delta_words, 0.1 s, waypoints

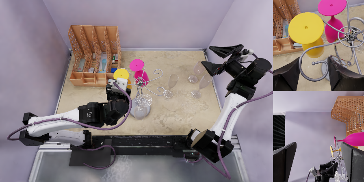R 322 510 464, -53 1 85, 1 100 -1, 88. L -73 621 352, 17 21 96, 98 8 -19, 49. Camera 951, 0 87 49, 100 0 0

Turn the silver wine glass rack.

R left 4 down 5 near 4 tipnear 1 ccw 1 tipleft 1 open 1 L left 21 up 1 near 3 tipaway 3 ccw 13 tipleft 1 close 43
